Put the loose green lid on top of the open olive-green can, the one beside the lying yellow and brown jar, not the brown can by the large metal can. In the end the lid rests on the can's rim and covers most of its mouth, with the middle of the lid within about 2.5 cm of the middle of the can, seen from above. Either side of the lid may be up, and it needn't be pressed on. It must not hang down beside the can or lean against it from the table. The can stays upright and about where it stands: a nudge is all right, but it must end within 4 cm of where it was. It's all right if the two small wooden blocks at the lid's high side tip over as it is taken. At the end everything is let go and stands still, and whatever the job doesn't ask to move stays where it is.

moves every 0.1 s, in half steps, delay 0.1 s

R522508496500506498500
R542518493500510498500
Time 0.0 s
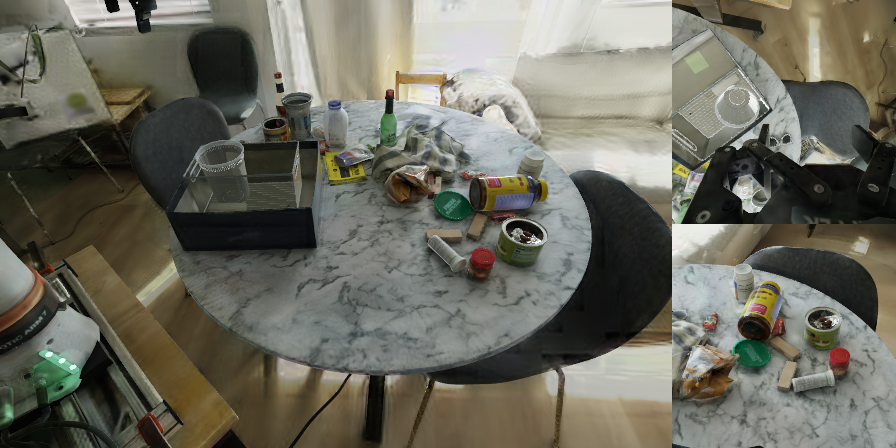C543 R402545436476596514423472557089e365478319

R581534487500520494500
R615548481500528492500
R646562475499536490500
R662568471499540488500
R670572471499544488500
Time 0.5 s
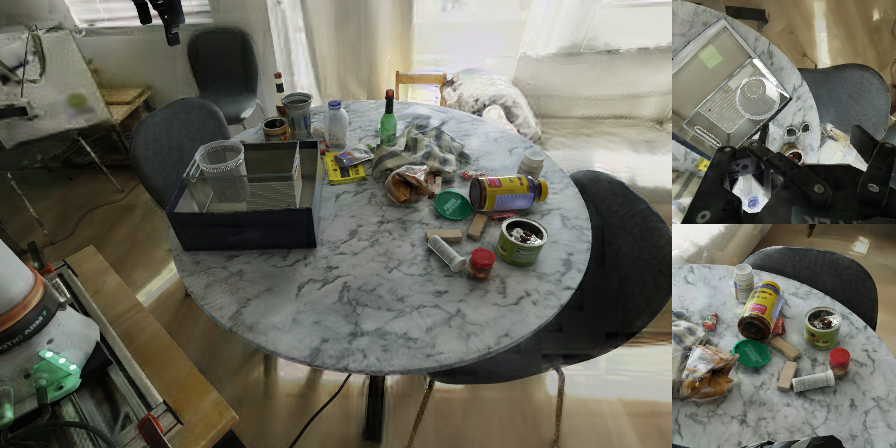C543 R418552434480597517430474567089e366478321

R670574471499544488500
R671574473499544488500
R671572473498544486500
R671572473497544486500
R671572473497544486500
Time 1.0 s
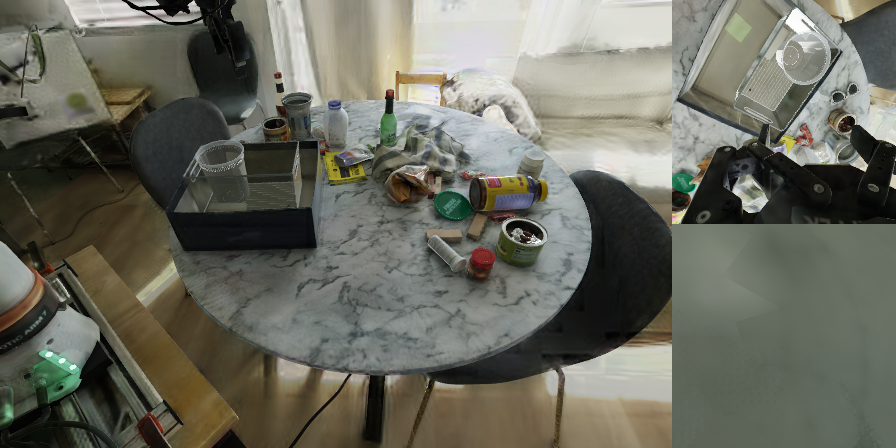C543 R450566428493597522449478583089e374477328

R673570474497544488500
R678568477499544488500
R680566478499544488500
R683566480499544488500
R683568482497544488500
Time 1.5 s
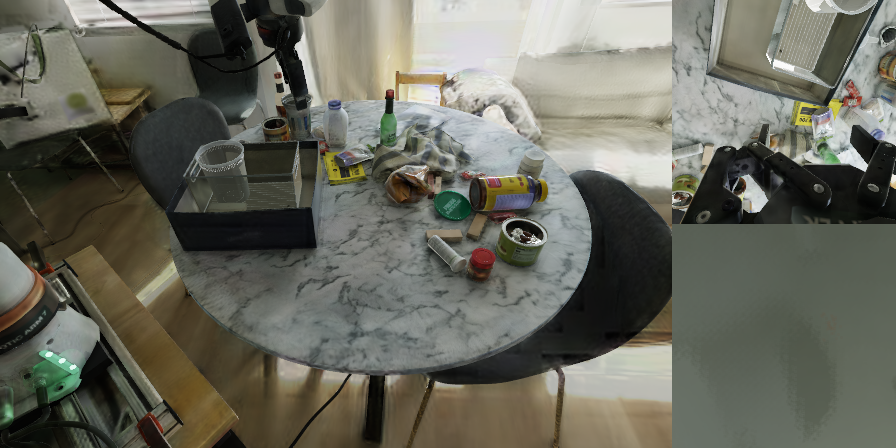C543 R480579422506597522473480594089e386479338

R685568481497544488500
R688568483497544488500
R688570483499544488500
R690570482499544488500
R690572482499542488500
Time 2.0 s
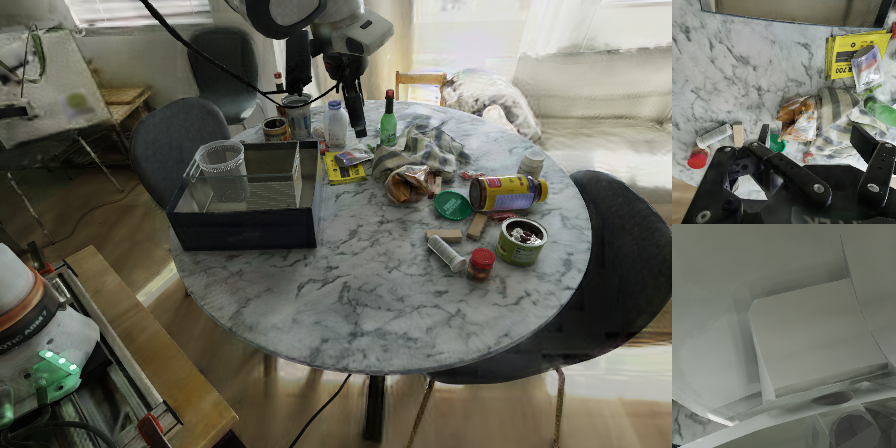C543 R511592416518597518498482598089e403487349

R690574482497540488500
R690578482497538488500
R688586483497532488500
R686594485499528490500
R671596489500518492500
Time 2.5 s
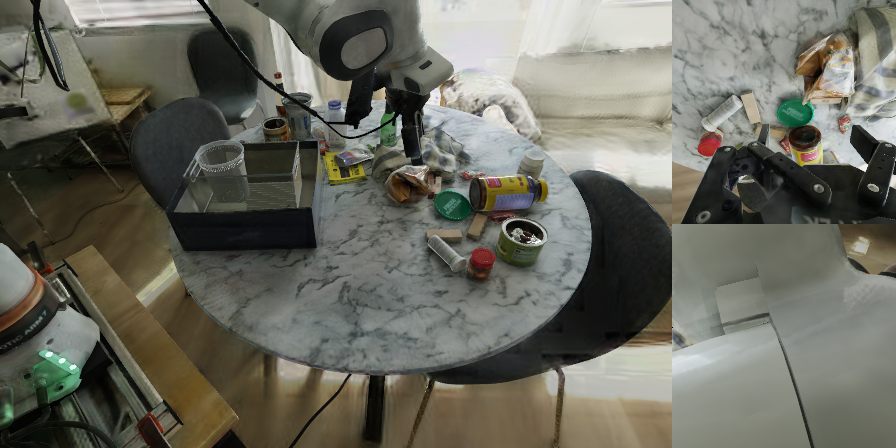C543 R541607411527596512520482596089e422503359

R655596493501512496500
R626580499503506497500
R600564503
R565536510
R538514513
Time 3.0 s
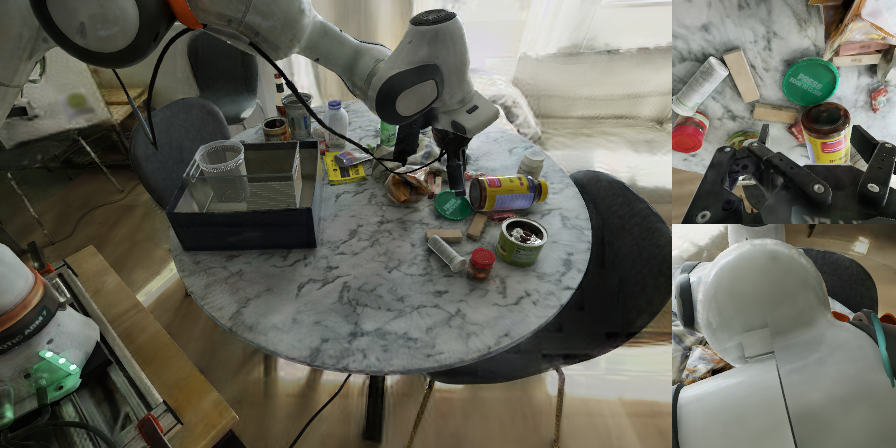C543 R564624407532594509526482595089e437524362

R520498515
R510490514
R504490509
R503494505
R502498501
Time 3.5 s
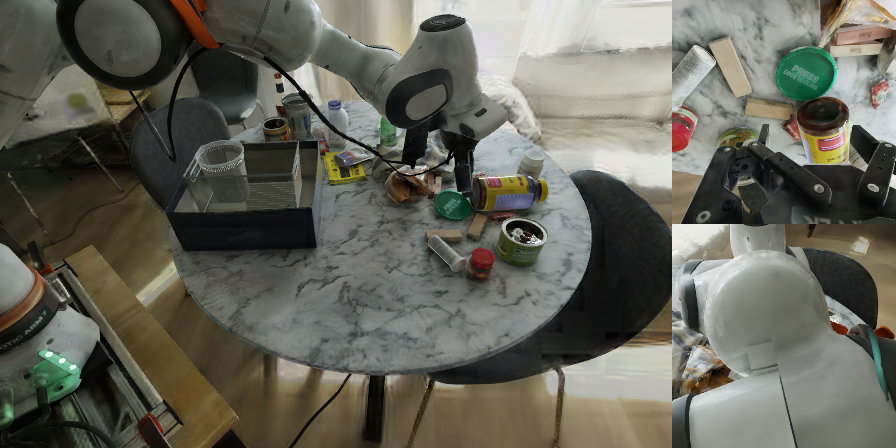C543 R567624408532594510526481595089e439530362

hold
hold
hold
hold
hold
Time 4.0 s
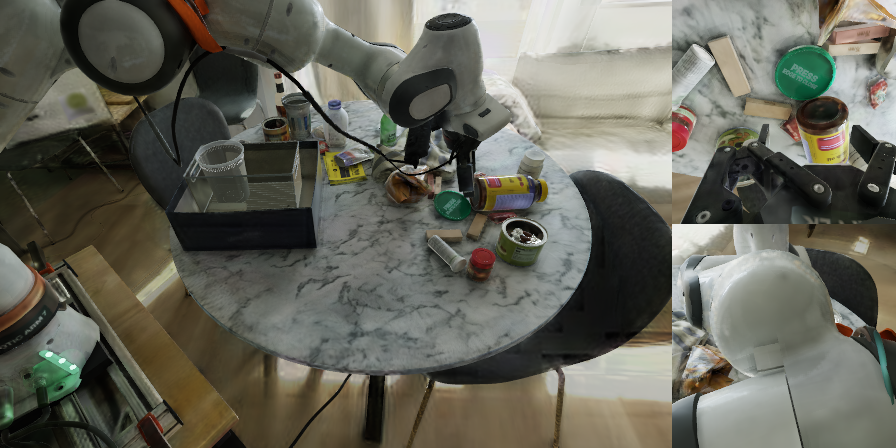C543 R568624408530595511526481595089e440531362

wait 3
R510516508497496497500
R522532515496490493500
R525556525495486489500
R524574529495484487500
R526582528494486485500
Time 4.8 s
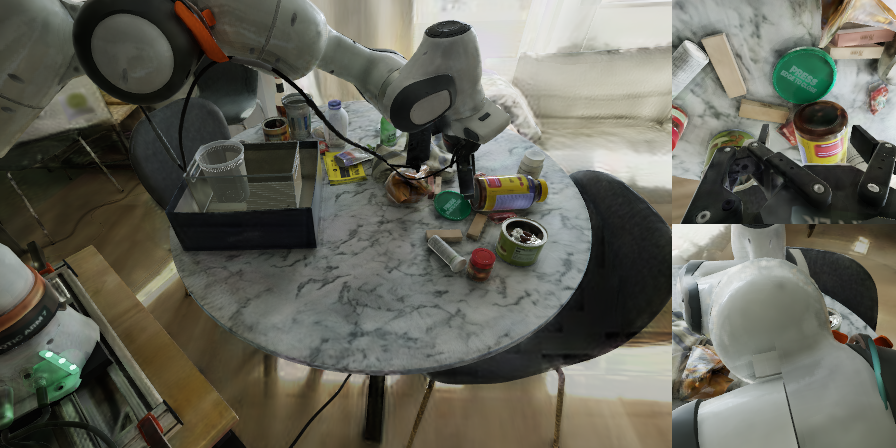C543 R568628410531594511521482596089e441534363

R527578524495488487500
R525556516495492489500
R524540512497496488500
R523530509498498490500
R517524504498498490500
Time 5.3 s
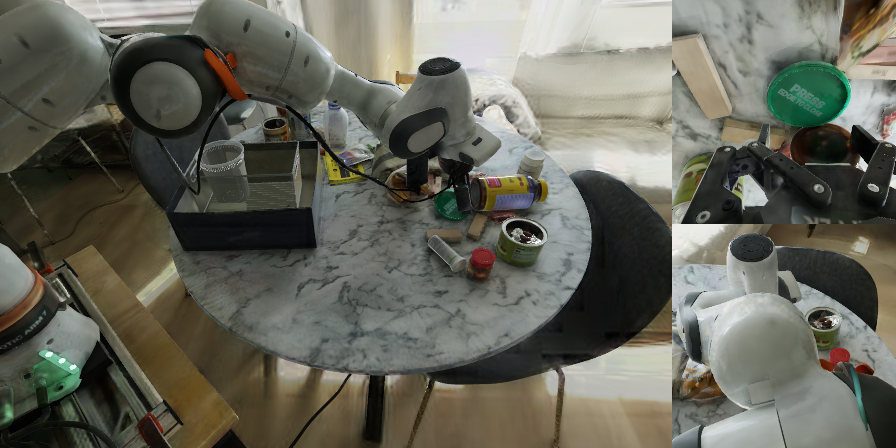C543 R570642413533594511516483597089e443545364

R515520502498498492500
R515520500498500492500
R513518501498500492500
R513518501498500492500
R512518499498500492500
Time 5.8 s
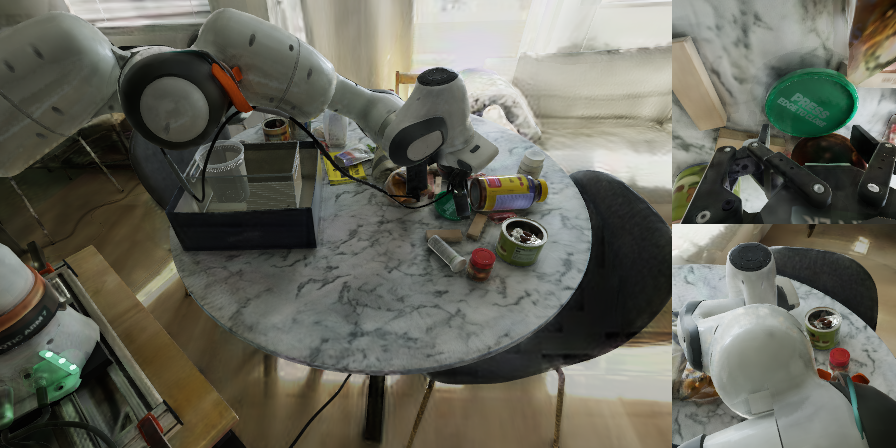C543 R570646414533594511515483597089e444549364

R506514500498500492500
R502512500498500492500
R498510500498500492500
R498506500499500494500
R496504501499500494500
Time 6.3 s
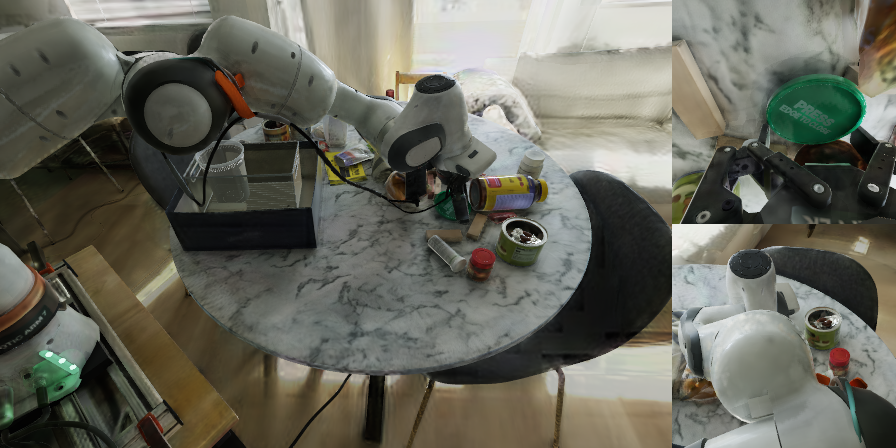C543 R570648414534593512515483597089e444550364

R496504499
R496504499
R496504499
R496504499
R493504498
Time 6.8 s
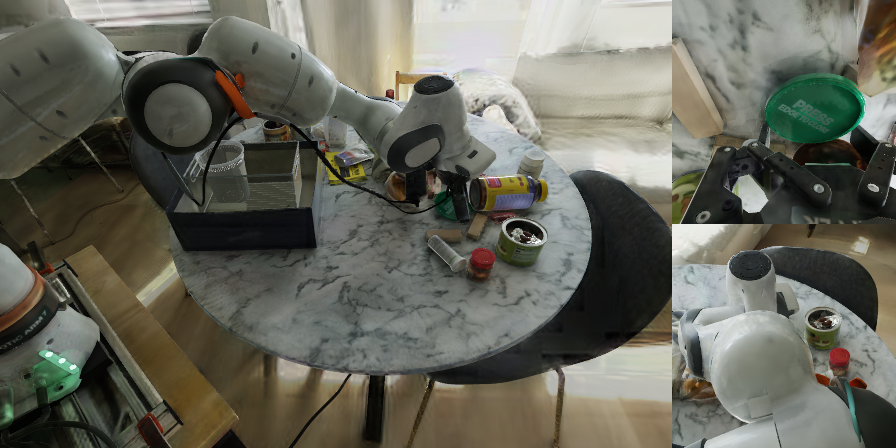C543 R571648414535593512514482597089e444550365

R491506496
R491506496
R491506496
R491506496
R491506496
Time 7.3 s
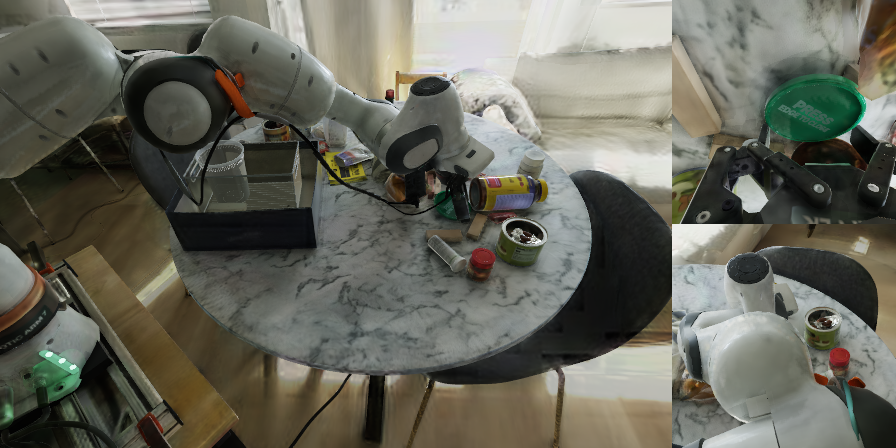C543 R571648415537592512513482598089e444550365

R493506496
R493504496
R495504497
R497504497
R498504499
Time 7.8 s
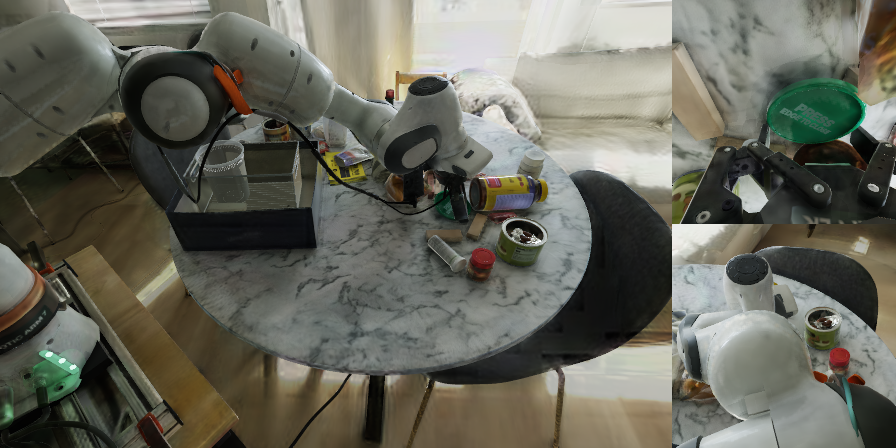C543 R570648414537592511514483597089e444549365

R500504498
R500504498
R500504498
R500504498
R500504498
R500504498
R500504498
R500504498
R500504498500500500460
R498504499500500500460
R498502499500500502460
